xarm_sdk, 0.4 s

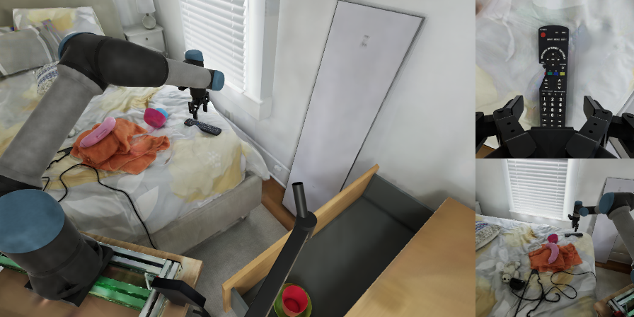R 834 -17 78, 0 0 -100, 97 -24 0, 75. Camera -171 -470 752, 72 19 -67, 25 -97 0
arm.set_servo_cartesian([834.1, -16.5, 78.4, -180.0, -0.2, 76.0])
arm.set_gripper_position(748)

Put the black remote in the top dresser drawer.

arm.set_servo_cartesian([831.5, -20.9, 19.4, -179.9, -0.2, 75.9])
arm.set_gripper_position(750)
